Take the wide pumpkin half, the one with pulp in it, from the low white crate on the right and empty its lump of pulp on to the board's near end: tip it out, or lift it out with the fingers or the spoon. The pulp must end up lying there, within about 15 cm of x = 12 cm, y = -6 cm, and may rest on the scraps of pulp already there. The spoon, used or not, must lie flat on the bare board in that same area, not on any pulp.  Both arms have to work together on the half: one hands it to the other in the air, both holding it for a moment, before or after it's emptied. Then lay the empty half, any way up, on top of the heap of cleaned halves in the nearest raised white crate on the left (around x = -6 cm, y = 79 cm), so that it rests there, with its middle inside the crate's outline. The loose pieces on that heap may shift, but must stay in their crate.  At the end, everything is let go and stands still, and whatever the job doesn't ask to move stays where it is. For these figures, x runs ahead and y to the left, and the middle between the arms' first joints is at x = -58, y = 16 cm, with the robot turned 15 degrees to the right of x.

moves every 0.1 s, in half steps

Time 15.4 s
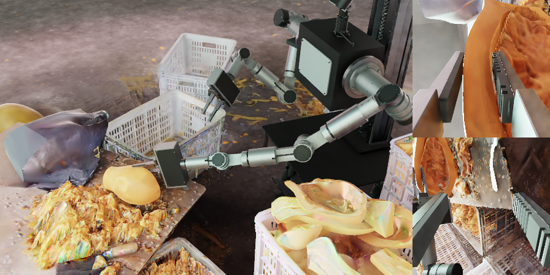C535 R496777687450556434550581531046e586781736 L432784612406528520525596486020e576749592

L500504500
L500504500
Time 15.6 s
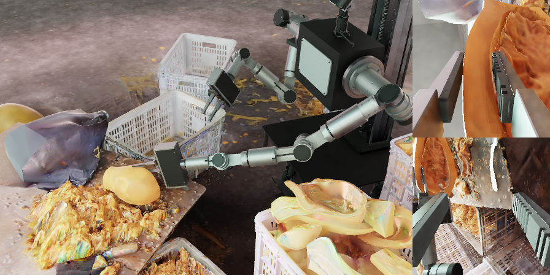C535 R496777687450556434550581531046e586781736 L432785612406528520525596486020e575749592

L500506500
L502506501
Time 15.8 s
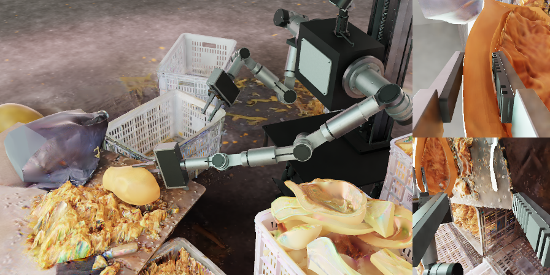C535 R496777687450556434550581531046e586781736 L432785612406527520525596486020e575749593

L500500500
L500500500
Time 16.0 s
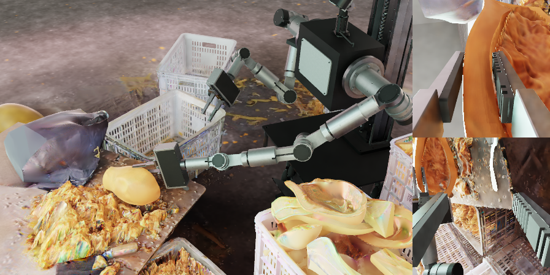C535 R496777687450556434550581531046e586781736 L432785612406527520525596487020e575749593

hold
hold
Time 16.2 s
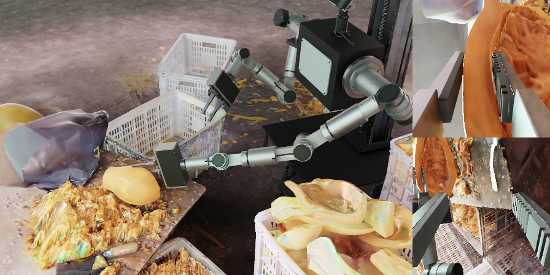C535 R496777687450556434550581531046e586781736 L432785612406527520525596487020e575749593

hold
L501500503497500501490
L504500506495502503490
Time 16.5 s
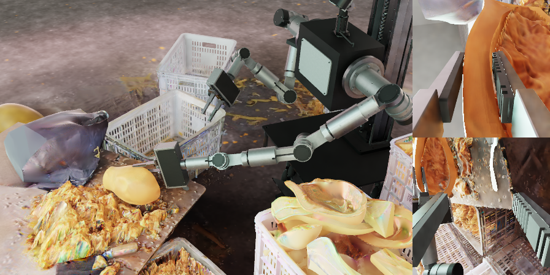C535 R496777687450556434550581531046e586781736 L432785613406527520524596485020e576750593

L509500511492502506490
L512500515486502510490
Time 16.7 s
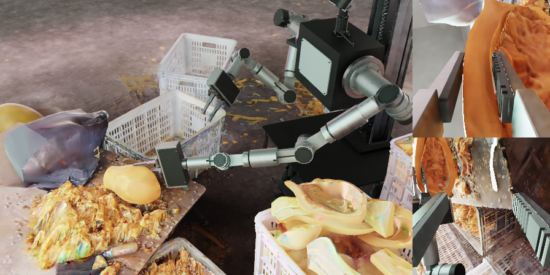C535 R496777687450556434550581531046e586781736 L433784614405525520521596480020e577753594

L513506517484504509490
L513510519482504509490
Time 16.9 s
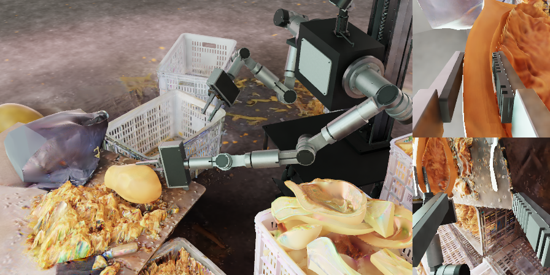C535 R496777687450556434550581531046e586781736 L435785616405523520518595473020e579756597

L512510521482504511490
L514508522483504511490
